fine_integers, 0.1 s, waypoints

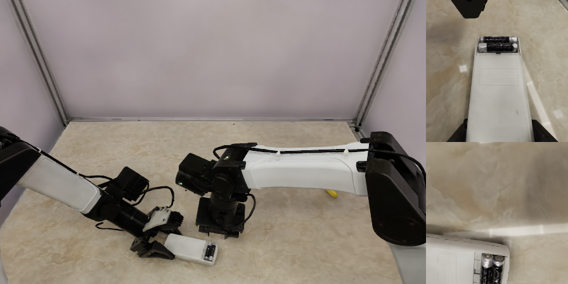R 203 -12 72, 11 9 -99, -11 -99 -11, 36. L 205 97 13, -17 -77 -61, -98 21 1, 54. Camera -174 -3 670, 76 0 -65, 0 -100 0
20271,-1184,7191,-30314,1772,-1618,3633,20492,9733,1341,14667,-18093,7093,5357

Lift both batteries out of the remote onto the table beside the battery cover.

18305,-854,6747,-31107,2856,-732,3654,20448,9738,1348,14632,-18022,7016,1389
